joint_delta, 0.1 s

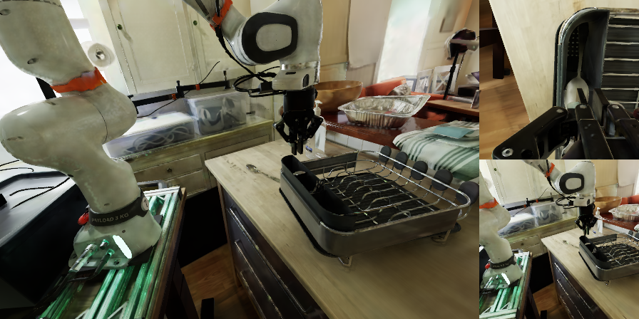R joints -19 -5 24 -138 4 133 87, 478 50 216, -1 2 -100, 100 10 -1, 14. Camera 288 -452 452, 5 90 -43, 99 -11 -11

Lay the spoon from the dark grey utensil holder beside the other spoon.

R498511501492486521514500
